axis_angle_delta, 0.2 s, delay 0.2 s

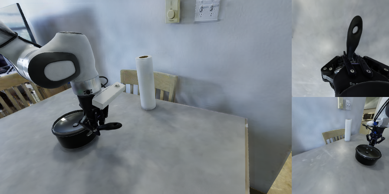R 552 -71 77, 0 0 -100, -99 -13 0, 29. Camera 283 -466 435, 75 47 -47, 50 -86 -8

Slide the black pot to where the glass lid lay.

position: -0.1 -0.1 0.7; rotation: -0.24 0.29 -0.93 1.0; gripper: 0.0
